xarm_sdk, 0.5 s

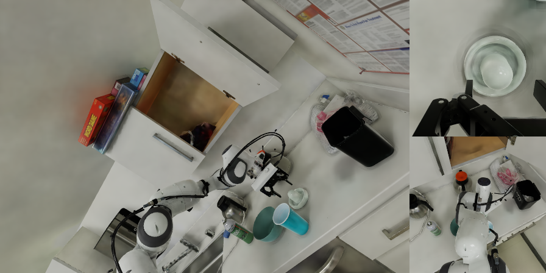R 695 12 87, -1 0 -100, -59 81 0, 75. Camera 106 -657 632, 65 75 -9, 37 -43 -82
arm.set_servo_cartesian([694.9, 12.3, 87.4, 179.8, -0.3, -143.8])
arm.set_gripper_position(727)

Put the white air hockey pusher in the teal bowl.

arm.set_servo_cartesian([695.2, 11.9, 57.6, 179.8, -0.2, -143.8])
arm.set_gripper_position(673)
